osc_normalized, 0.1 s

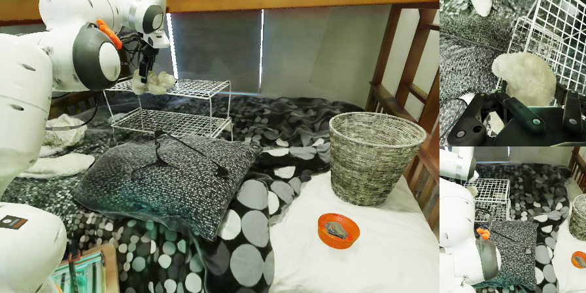R 356 725 387, -18 37 -91, 47 85 25, 73. Camera 230 -347 621, 33 81 -49, 92 -40 -4

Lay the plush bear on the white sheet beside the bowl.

[-0.007, -0.076, 0.094, 0.000, 0.000, 0.000, 0.23]
